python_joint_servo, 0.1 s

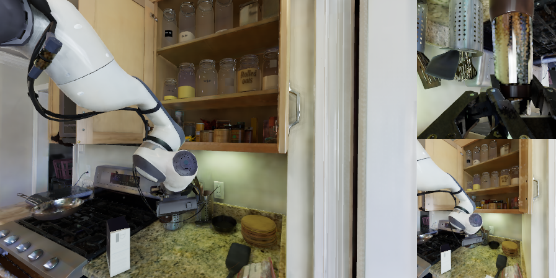R joints 88 -18 -101 -133 73 141 -125, 596 -11 300, 56 66 -50, -76 65 0, 39. Camera 44 -480 530, 90 44 0, 44 -90 1
arm.servo_j([1.535, -0.309, -1.760, -2.326, 1.268, 2.457, -2.181])
arm.gripper.move(0.039)

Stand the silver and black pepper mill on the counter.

arm.servo_j([1.648, -0.425, -1.856, -2.360, 1.230, 2.528, -2.281])
arm.gripper.move(0.000)
